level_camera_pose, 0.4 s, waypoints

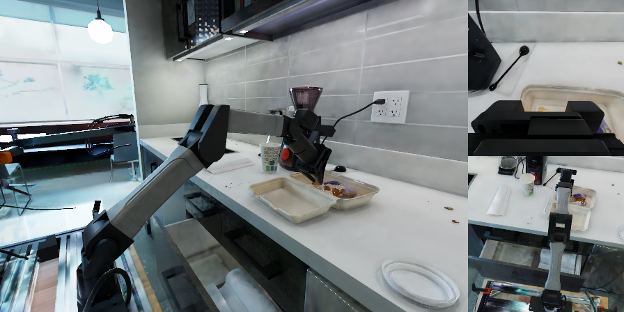R 271 260 738, 67 64 37, 49 -1 -87, 26. Camera 287, 0 23 97, 100 1 0
R568565435567564537549499413026

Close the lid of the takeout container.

R568565435567564538549499413041
